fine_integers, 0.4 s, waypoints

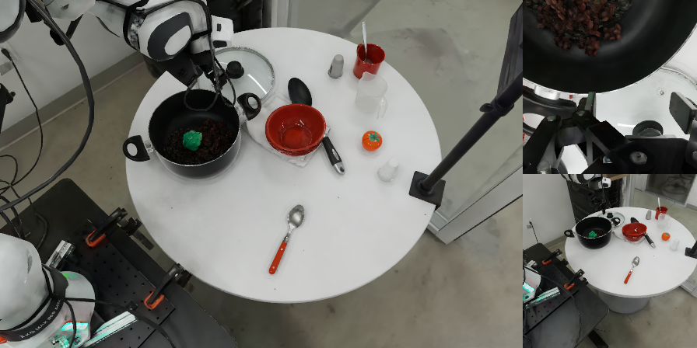R 610 175 149, 9 1 -100, 5 100 1, 73. Camera 189 -379 956, 34 30 -89, 65 -76 0
61027,17461,14947,702,30461,173,7273

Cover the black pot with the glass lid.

72535,21766,12828,-397,30130,29,7247
